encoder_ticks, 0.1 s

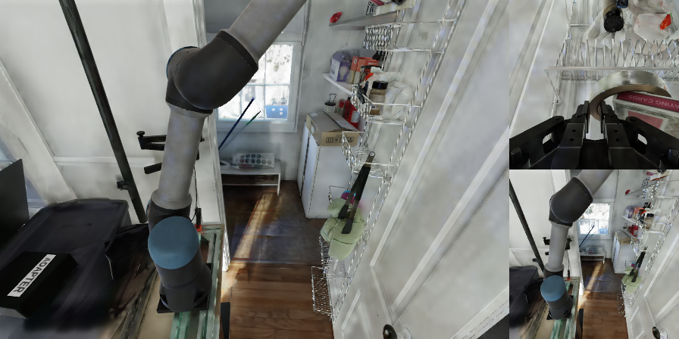R joints -156 -70 27 -87 -117 -152, 581 279 743, 71 -18 -68, 24 97 -1, 12. Camera 175 -376 655, 6 85 -53, 100 -7 0
268,1247,2353,1064,720,315,12

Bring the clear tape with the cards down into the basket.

322,1180,2413,1150,720,391,0
